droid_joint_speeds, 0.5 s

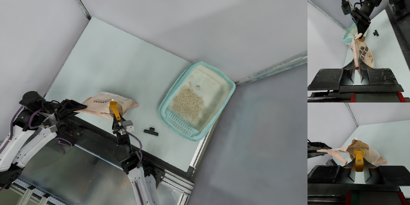R joints 55 67 29 32 14 27, 238 -4 218, 75 65 -10, 56 -71 -42, 21. L joints 1 39 30 -13 75 67, 199 156 250, 26 -96 -9, -70 -12 -71, 11. Camera 313 -176 907, 11 4 -99, 44 -90 1

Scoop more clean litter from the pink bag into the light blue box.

[0.00, 0.00, 0.00, 0.00, 0.00, 0.00, 1.00, 0.00, 0.01, 0.00, 0.01, 0.00, 0.00, 1.00]
